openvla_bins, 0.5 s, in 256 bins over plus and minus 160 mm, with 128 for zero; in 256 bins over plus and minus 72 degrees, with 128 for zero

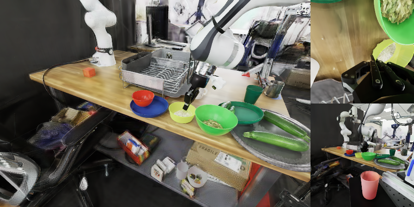R 143 18 698, -32 86 40, -52 20 -83, 5. Camera 412, 3 -84 -53

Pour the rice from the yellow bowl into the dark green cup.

128 128 128 128 128 128 0
